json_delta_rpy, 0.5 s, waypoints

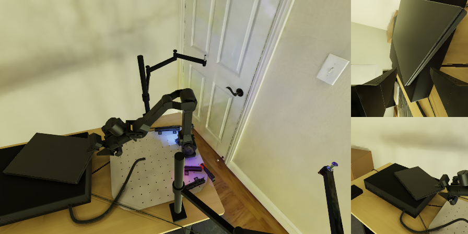R 447 -1 141, 90 2 -43, -42 -24 -88, 57. Camera 188 555 870, -14 -68 -71, -98 21 0

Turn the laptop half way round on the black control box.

{"arm": {"position": {"x": -38.7, "y": -92.3, "z": -25.0}, "rotation": {"roll": 11.5, "pitch": -6.4, "yaw": -6.1}}}
